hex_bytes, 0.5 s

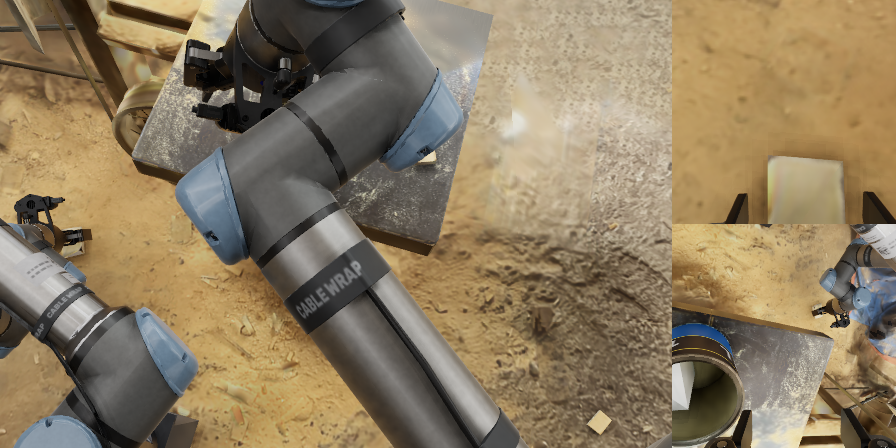R -89 689 327, -33 94 8, -94 -34 3, 63. L -574 1534 358, 3 97 26, 98 -8 16, 78. Camera 1586, 4 97 25, 100 -4 0

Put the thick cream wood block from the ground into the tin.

8008008008008008004B47FF7FD84F8057F97F84D2
